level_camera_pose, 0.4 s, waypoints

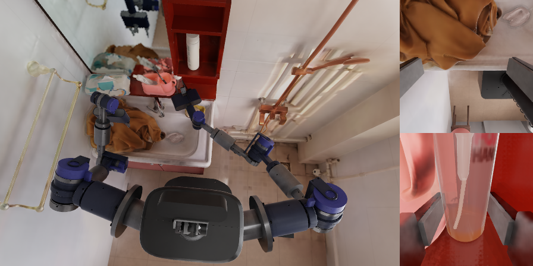R -112 1165 725, -37 14 92, 93 0 37, 43. L -439 1175 459, 1 100 -2, 100 -1 -8, 90. Camera 1198, 1 94 33, 100 -1 0
R472791431463514592593500537043 L390794365501600498600499492090

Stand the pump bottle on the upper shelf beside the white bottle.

R474790430463514592593500537034 L390793365501600498600499492090
